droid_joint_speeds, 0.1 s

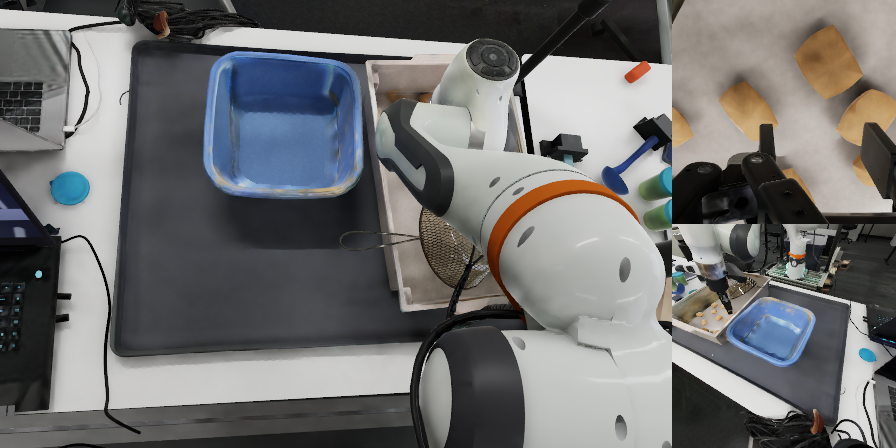R joints 0 30 -9 -108 -1 142 21, 642 -116 54, 3 -9 -100, 50 87 -6, 49. Camera 299 200 855, 23 -16 -96, -3 -99 16

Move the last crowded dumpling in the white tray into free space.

[-0.20, 0.01, 0.21, 0.05, 0.00, -0.05, -0.74, 0.45]
